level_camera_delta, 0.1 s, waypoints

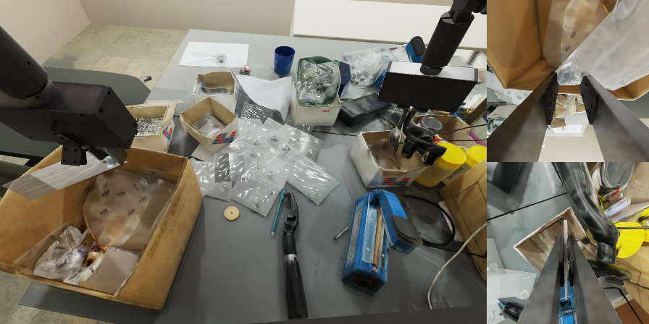R 421 433 443, 20 98 2, 87 -17 -47, 3. L -238 333 257, 3 98 18, -99 0 12, 24. Base. Head -3 54. Camera 585, 0 81 59, 100 0 0

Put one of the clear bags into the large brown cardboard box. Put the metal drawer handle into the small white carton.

R498522497501499502497 L501538501499501500476 B500500500 E501497
